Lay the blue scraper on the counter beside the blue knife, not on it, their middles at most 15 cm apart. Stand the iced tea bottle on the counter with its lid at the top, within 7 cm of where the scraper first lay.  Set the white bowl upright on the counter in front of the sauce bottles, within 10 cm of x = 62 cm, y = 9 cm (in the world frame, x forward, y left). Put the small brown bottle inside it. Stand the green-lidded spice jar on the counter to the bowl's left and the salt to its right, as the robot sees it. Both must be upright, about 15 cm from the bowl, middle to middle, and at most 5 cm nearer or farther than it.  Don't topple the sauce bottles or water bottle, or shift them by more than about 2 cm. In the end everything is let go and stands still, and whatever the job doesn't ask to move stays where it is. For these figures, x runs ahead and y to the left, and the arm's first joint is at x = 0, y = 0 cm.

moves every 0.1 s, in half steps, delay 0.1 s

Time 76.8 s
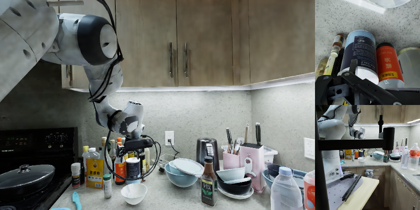C500 R460577463482591537411501454088e451461340

R527522565524478521500
R516516561524480521500
R508512555522482520500
R506510548519484518500
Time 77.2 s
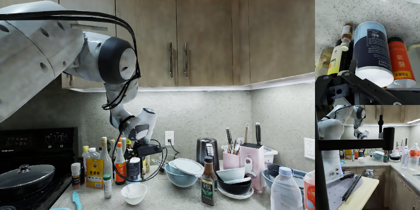C500 R466581469472585544417501445088e462470342

R502506540515488517500
R500504536513490516500
R500502533513492516500
R501502531513490516500
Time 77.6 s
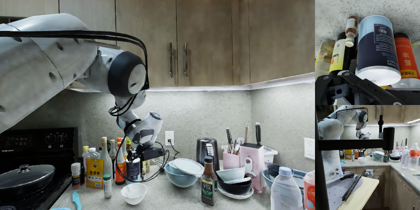C500 R468582473466581548420502441088e468476342

R502502530512490514500
R503502528512492514500
R500500523508494512500
R495498519507496511500
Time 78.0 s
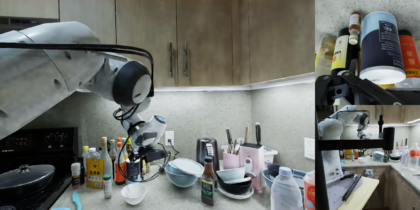C500 R470583476462577551421502438088e471479342

R493496515505496509500
R492494514504496508500
R491494511504496508500
R493494509504498508500
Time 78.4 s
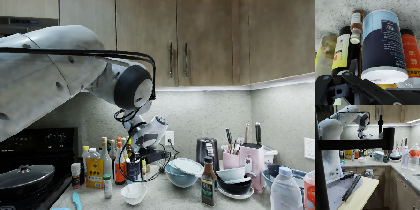C500 R470584476461577551422502438088e471481343

R495496509502498507500
R498498506
hold
hold
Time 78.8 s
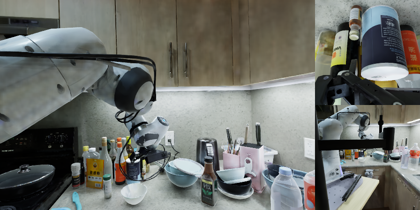C500 R469583478458575552423500437088e472482343

hold
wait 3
R490514510
R480528522
R470540535
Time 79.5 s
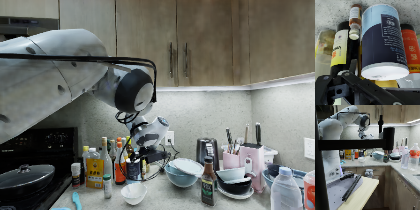C500 R468583478457574552423500436088e472483344

R464550545
R470546548
R478538544
R486528540499504494500
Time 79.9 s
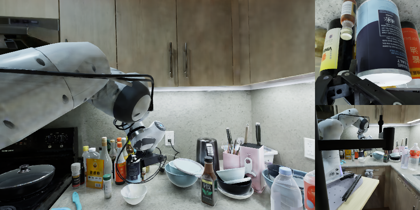C500 R462589483455573552424499435088e470489347

R491522537497504495500
R491520531497504495500
R488522528497504495500
R492518519497504495500
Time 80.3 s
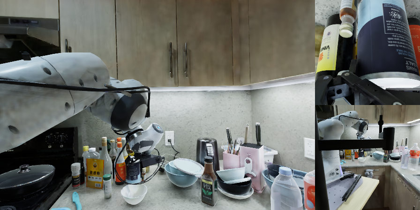C500 R460591487455572552424500435088e467493350

R498516512494504495500
R502514507494504495500
R503512505494504495500
R505510504494504495500
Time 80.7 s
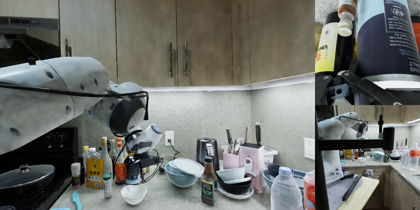C500 R458592489455572553424500436088e466495351

R503508502494504495500
R503506502495502496460
R502504501497502498460
R502502501498502499460
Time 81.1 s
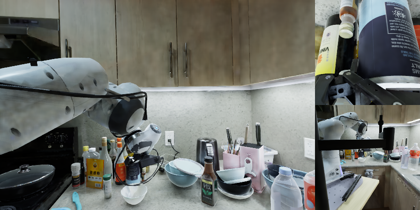C500 R459593489457574552423500436085e465496352

R503502500498502499460
R503502500500500500460
R501502498501500498460
hold
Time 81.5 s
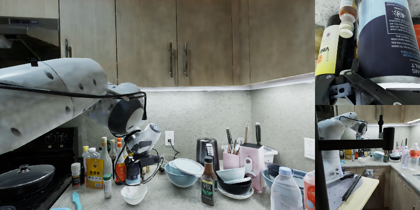C500 R459593489458574552423500437084e465496352

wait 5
R506496479
R511490460
R517464440
R523440419
R523418413
R515394417
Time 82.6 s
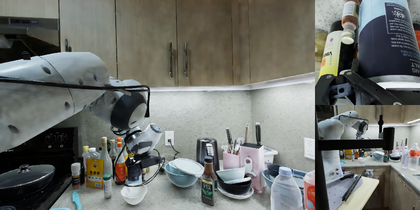C500 R462592485459575552422501438085e468492349

R498398442
R483412461
R476434473
R474450482
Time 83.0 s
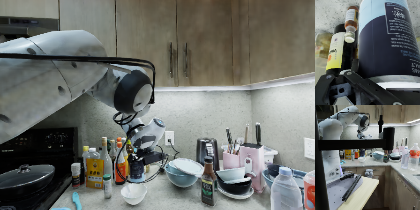C500 R466585478460576551422501437084e471483344

R479454488
R485454493
R491454495
R495464496
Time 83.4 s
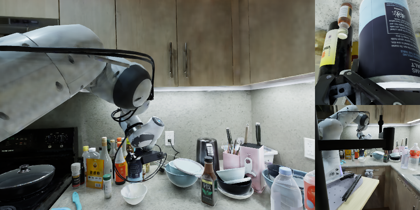C500 R463583476458575551422500437084e471480343

R498478496
R498494496
R498504499
R499508502
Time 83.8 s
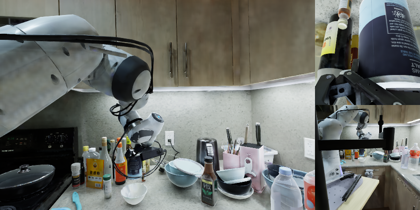C500 R463578476458574552422501437084e470476341

R499506504
R502504507
R502502507
R502502507
R504478498499498502490
R509452489499494502490
R522420469499490502490
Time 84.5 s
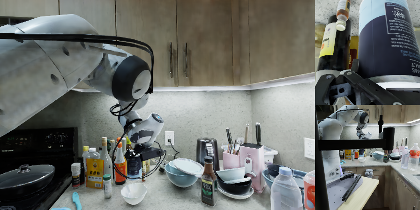C500 R463579475458575552423501437084e471476341

R537392447500488500490
R552404431498488499490
R561430416498490499490
R561458410496490499490
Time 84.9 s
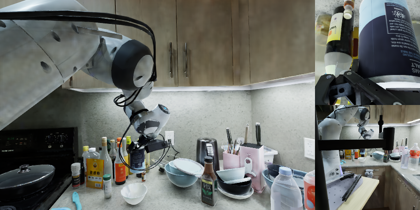C500 R469566471455573551426501433084e473470335

R562482412496492499490
R561494416496492499490
R561496420497494500490
R561498423497494500490
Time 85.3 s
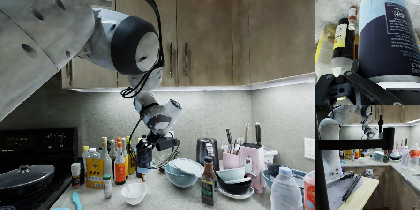C500 R479563461454574549428501430084e476465328

R561498423497494500490
R561498426498494499490
R558504424498494499490
R556508422498492499490
